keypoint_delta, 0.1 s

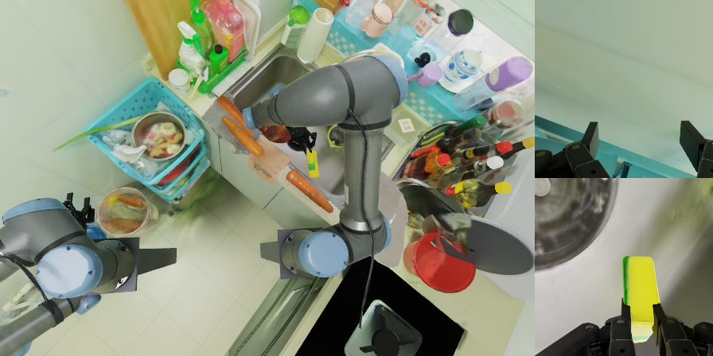R 335 1049 403, 57 64 -51, 77 -64 5, 19. L -601 1124 194, -12 11 99, -36 -93 6, 71. Camera 1748, 14 96 25, 99 -14 0

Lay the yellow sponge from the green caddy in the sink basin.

R500504501515488501486512499 L500500500501504500498496500
